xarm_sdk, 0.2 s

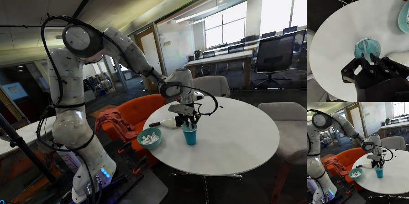R 509 -223 111, 0 1 -100, -12 99 1, 30. Camera 48 -582 550, 52 77 -37, 74 -62 -25
arm.set_servo_cartesian([509.1, -223.2, 110.9, 179.7, 0.1, -173.3])
arm.set_gripper_position(288)

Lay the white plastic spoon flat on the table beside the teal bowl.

arm.set_servo_cartesian([507.3, -222.1, 122.5, 179.6, -0.2, -173.3])
arm.set_gripper_position(0)
